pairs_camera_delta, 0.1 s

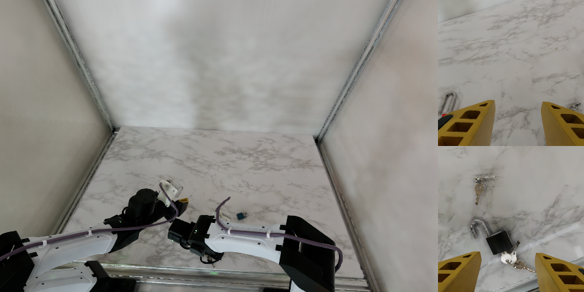R -23 334 721, 10 41 91, 88 39 -27, 51. L -139 187 768, 56 -21 80, 78 48 -41, 41. Camera 825, 2 -67 -74

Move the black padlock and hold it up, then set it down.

R: position x=-13 y=+14 z=+1 rotation rx=-0.1 ry=-5.1 rz=-4.0 grip=+1 | L: position x=+2 y=+2 z=-1 rotation rx=+0.0 ry=+0.3 rz=+0.5 grip=+1
